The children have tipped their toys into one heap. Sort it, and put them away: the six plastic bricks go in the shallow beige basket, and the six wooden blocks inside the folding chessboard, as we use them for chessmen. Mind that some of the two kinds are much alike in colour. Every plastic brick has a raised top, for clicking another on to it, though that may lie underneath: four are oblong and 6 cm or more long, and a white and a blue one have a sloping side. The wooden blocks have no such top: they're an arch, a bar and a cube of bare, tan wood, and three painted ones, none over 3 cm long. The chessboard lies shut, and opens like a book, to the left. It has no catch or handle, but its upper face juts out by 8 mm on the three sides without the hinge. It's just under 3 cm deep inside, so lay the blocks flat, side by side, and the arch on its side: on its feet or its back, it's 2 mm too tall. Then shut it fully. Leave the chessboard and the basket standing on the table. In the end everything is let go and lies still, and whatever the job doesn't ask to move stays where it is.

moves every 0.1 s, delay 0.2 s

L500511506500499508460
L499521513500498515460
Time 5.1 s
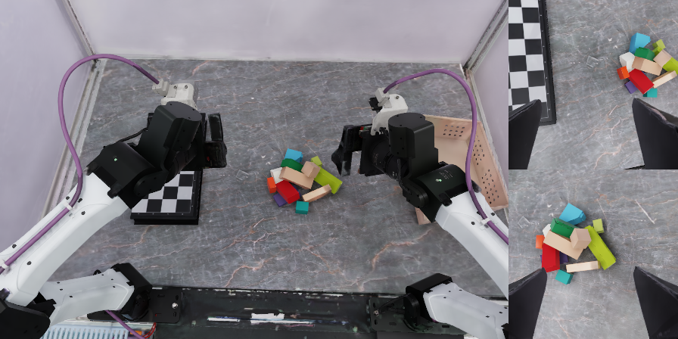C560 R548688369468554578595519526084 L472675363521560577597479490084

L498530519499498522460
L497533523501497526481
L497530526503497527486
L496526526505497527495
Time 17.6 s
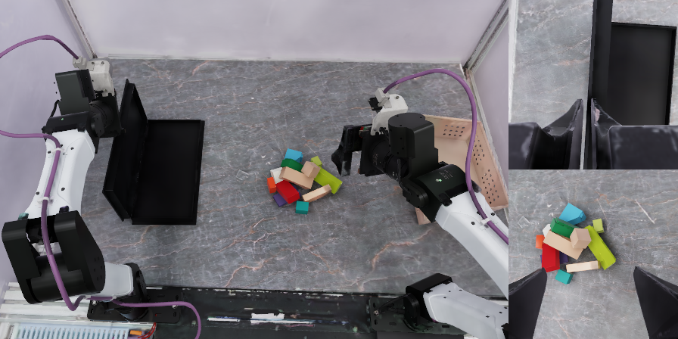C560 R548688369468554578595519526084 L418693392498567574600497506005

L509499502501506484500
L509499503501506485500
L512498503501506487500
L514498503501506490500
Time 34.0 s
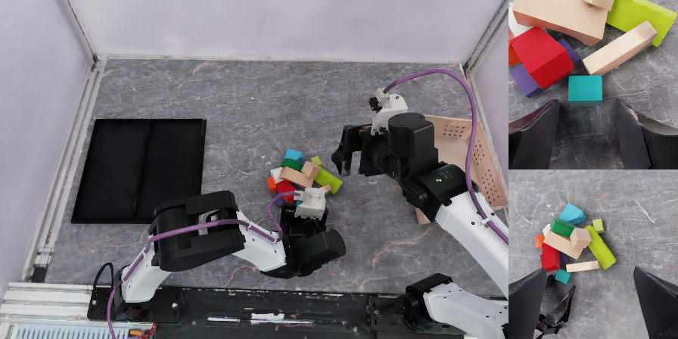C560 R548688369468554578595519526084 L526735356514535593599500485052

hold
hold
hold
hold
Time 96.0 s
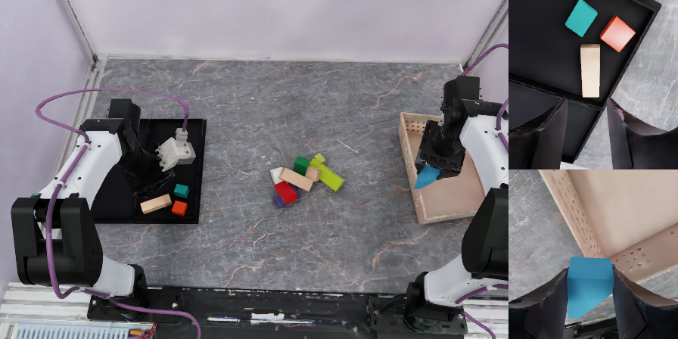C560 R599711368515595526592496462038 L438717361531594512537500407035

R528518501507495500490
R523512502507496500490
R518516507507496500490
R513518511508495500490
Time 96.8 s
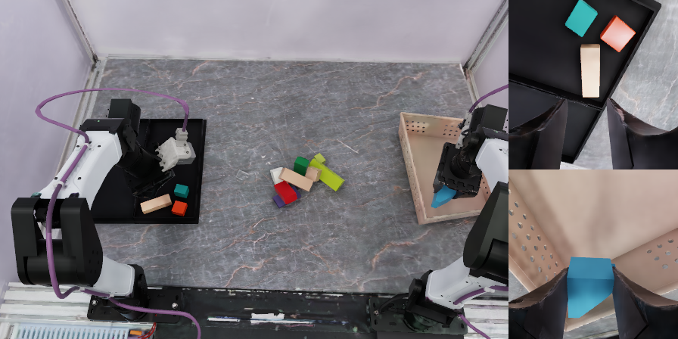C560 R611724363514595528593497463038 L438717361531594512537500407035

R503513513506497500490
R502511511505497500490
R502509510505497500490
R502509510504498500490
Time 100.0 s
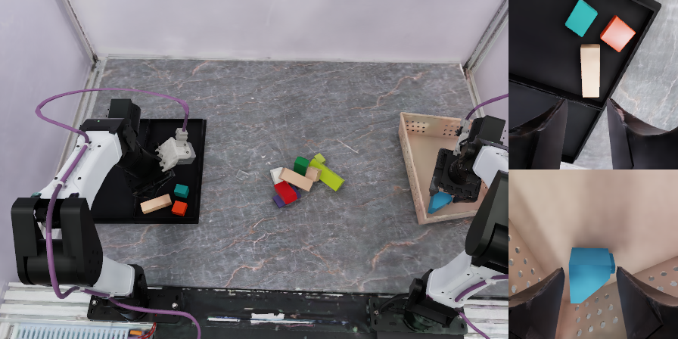C560 R613729366513594533594498467050 L438717361531594512537500407035

R459480496493481499500
R458487495493481499500
R460485499495481498500
R465484503497482498500
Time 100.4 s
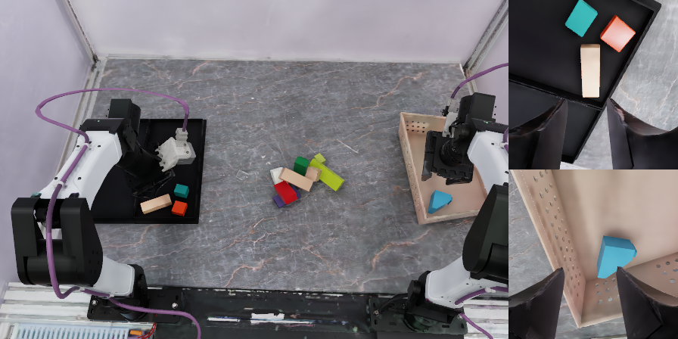C560 R602718369509594534598498481050 L438717361531594512537500407035

R462484506498481498500
R461487505497480497500
R464490504496482497500
R462493505495481497500
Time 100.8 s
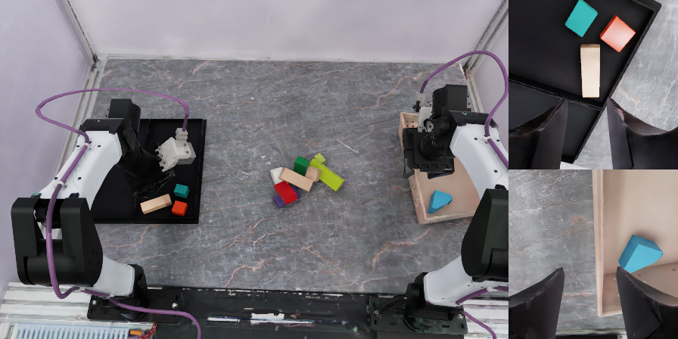C560 R590715371504594534600497499050 L438717361531594512537500407035

R462494505495481497500
R466494504496482497500
R463493504496481497500
R462493505496480497500
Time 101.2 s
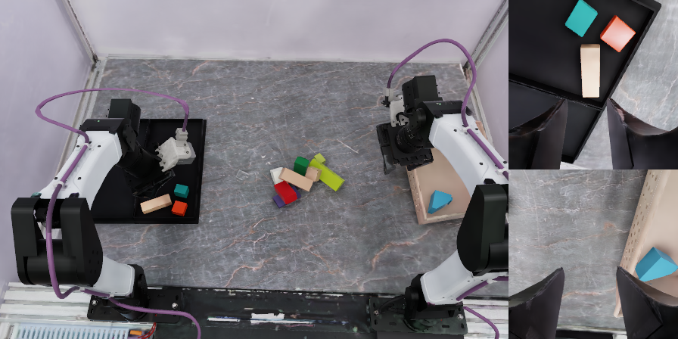C560 R578713374499595532598495517050 L438717361531594512537500407035

R465494505496482497500
R462495505496481497500
R461496503496480497500
R464495503496481497500
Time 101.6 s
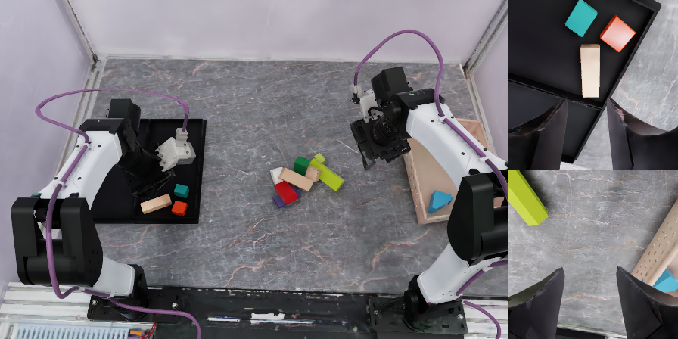C560 R566711377495595529594494535050 L438717361531594512537500407035

R461496504496480497500
R460496503496479497500
R464497503496481498500
R461498502496480498500
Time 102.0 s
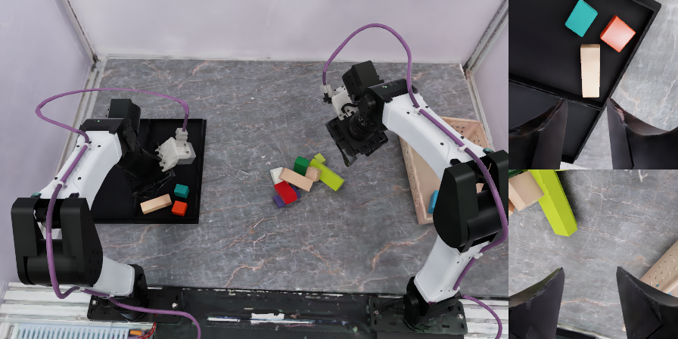C560 R554711380492596526586493550050 L438717361531594512537500407035

R460499502495479498500
R464499502495481498500
R461501501495479498500
R464502498495480498500
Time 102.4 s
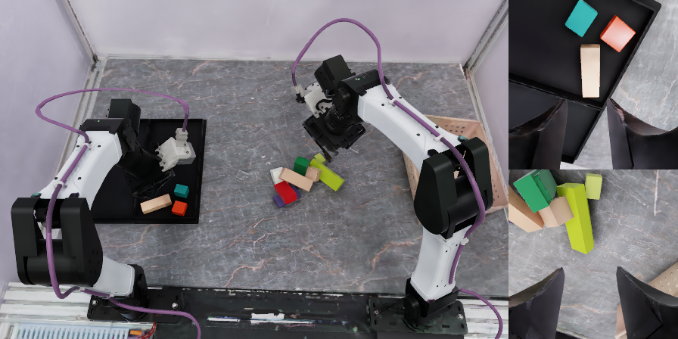C560 R542710383490597524576492565050 L438717361531594512537500407035

R466502498495481498500
R474501497495485498500
R481505495495487498500
R487508495495489498500
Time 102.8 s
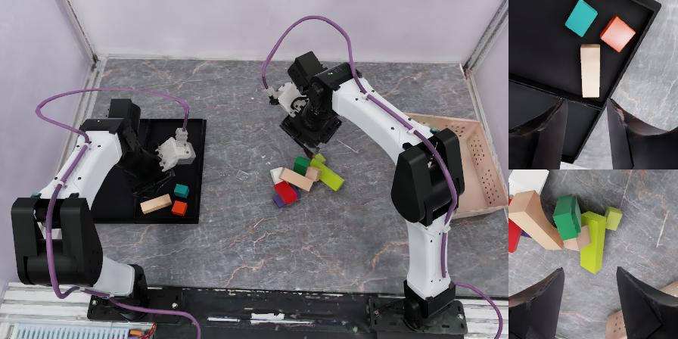C560 R531711386487597520564492576050 L438717361531594512537500407035

R488509495496489499500
R487509495496490499500
R487507495497491500500
R487505497497491500500
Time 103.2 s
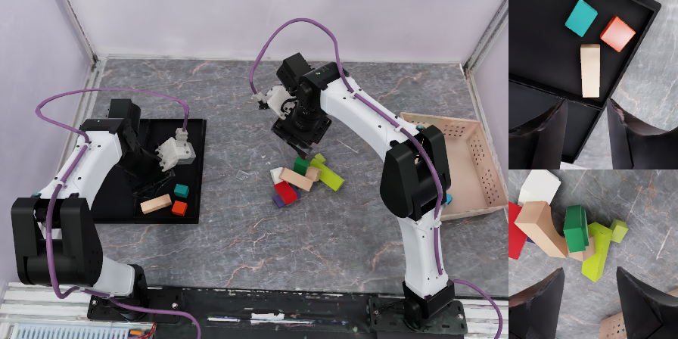C560 R527714386488598517558493581050 L438717361531594512537500407035

R488505497498492500500
R487505498498492500500
R489505496497493500500
R490503497498494501500
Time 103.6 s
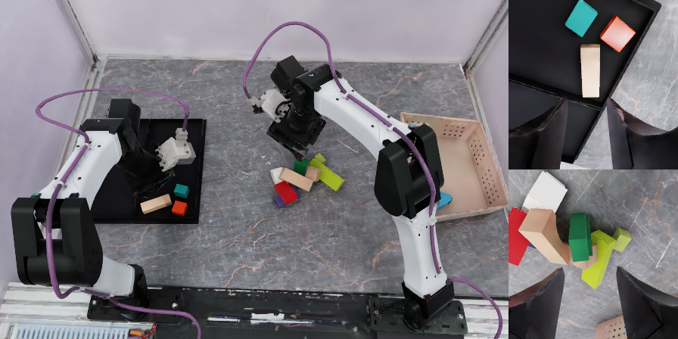C560 R525716386487598516554493584050 L438717361531594512537500407035

R493501497498495501500
R495499496498496501500
R495499496498496501500
R495499496498496501500
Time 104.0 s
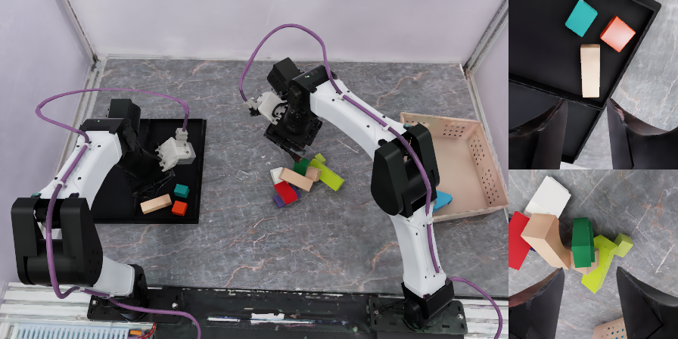C560 R523717387487598515551494585050 L438717361531594512537500407035

R495500496498497500500
R497500496498498500500
R499501497
R501501497
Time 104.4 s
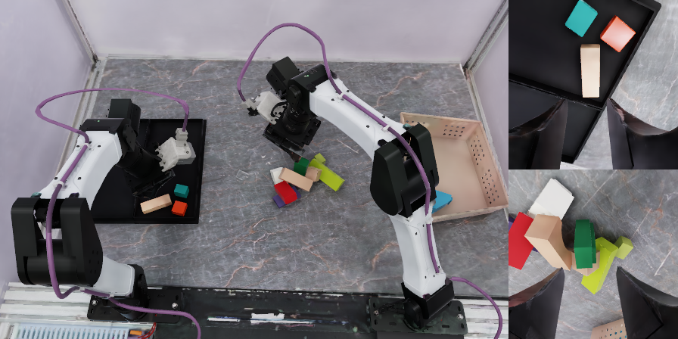C560 R522716386486598514549495587050 L438717361531594512537500407035

hold
hold
hold
hold
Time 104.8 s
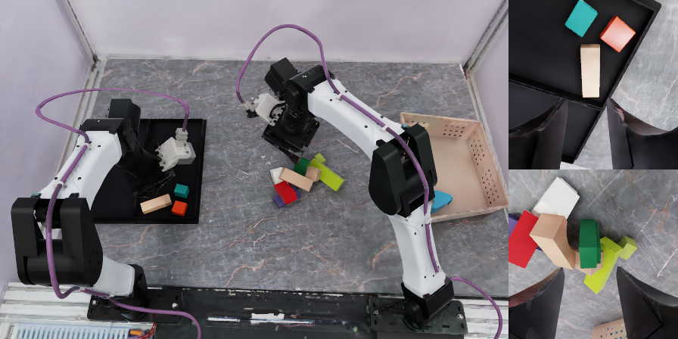C560 R522717385486598512548496587050 L438717361531594512537500407035

R500500501500500500481
R501500501500500500481
R500500501500500500486
hold
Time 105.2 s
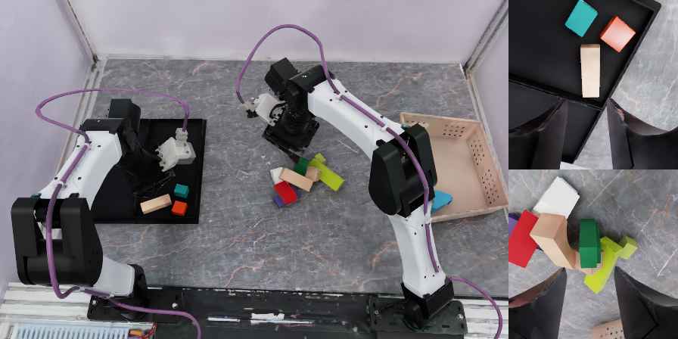C560 R522717385486598512548496587039 L438717361531594512537500407035

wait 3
R501504501
R501507501
R500510501
R500513500499500501500
R500516500
R501518499
R501517498
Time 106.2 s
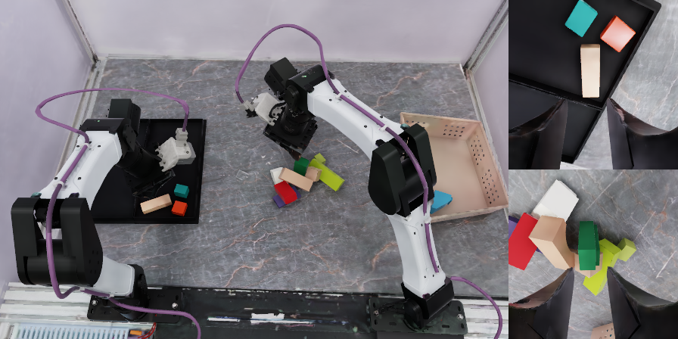C560 R521717386485598513548496587032 L438717361531594512537500407035

R501514499
R502511499
R502509499
R502509498
